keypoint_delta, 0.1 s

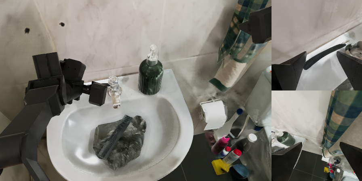R 289 315 403, -34 68 65, 89 1 46, 86. L -161 549 384, 23 69 68, 95 0 -31, 67. Camera 579, 0 84 55, 100 0 0

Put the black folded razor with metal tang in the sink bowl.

R500500500500500500500500500 L504510501493501503501501498
